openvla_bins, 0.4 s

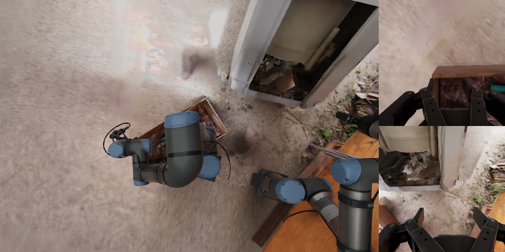R 667 -43 807, 14 -31 94, 96 26 -5, 87. L -368 107 1196, -10 -2 100, 86 -50 8, 54. Camera 1456, 1 -17 -99

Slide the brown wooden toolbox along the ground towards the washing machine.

128 128 128 128 128 128 254 122 139 126 128 126 127 158
